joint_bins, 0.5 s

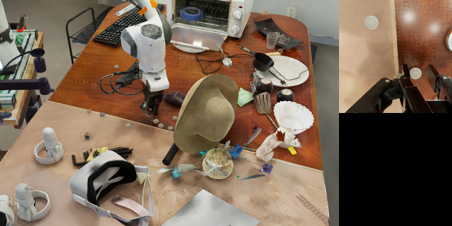R joints 17 62 -44 -100 60 135 -29, 570 -259 30, -2 0 -100, 49 87 -1, 32. Camera 560 -1400 1009, 5 76 -65, 100 -6 0

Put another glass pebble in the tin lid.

129 128 127 127 132 129 126 93
